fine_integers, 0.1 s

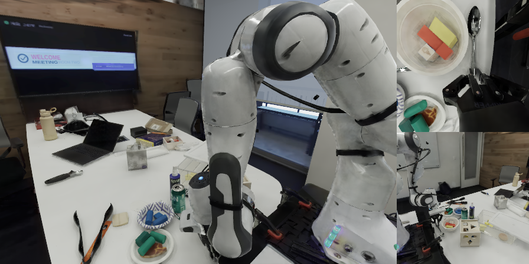R 283 206 16, 0 -22 -98, -100 0 0, 18. Camera -39 578 640, 71 -62 -33, -65 -76 2
28318,20611,1618,21046,-21047,2367,1812

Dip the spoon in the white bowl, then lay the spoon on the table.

28317,20611,1618,21052,-21037,2395,3481
